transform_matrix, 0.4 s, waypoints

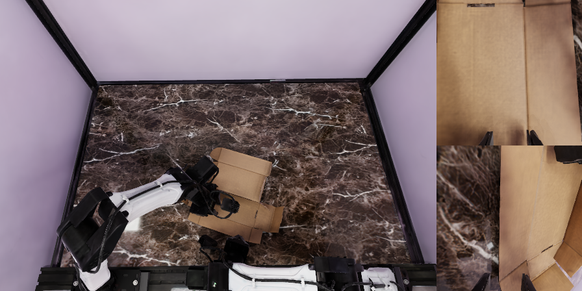R 110 1 38, 57 -22 -79, 75 -25 61, 28. L 218 69 26, -19 -45 -87, -95 32 3, 26. Camera 40 58 908, 42 0 -91, -1 -100 -1
right matrix: 0.331 0.751 0.572 0.110 0.943 -0.246 -0.223 0.001 -0.027 0.613 -0.790 0.038; gripper: 0.028
left matrix: -0.267 -0.946 -0.185 0.218 -0.832 0.323 -0.451 0.069 0.487 0.034 -0.873 0.026; gripper: 0.026

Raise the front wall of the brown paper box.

right matrix: 0.330 0.749 0.575 0.111 0.944 -0.254 -0.211 0.004 -0.011 0.612 -0.791 0.042
left matrix: -0.265 -0.949 -0.170 0.221 -0.830 0.315 -0.461 0.064 0.491 0.019 -0.871 0.025
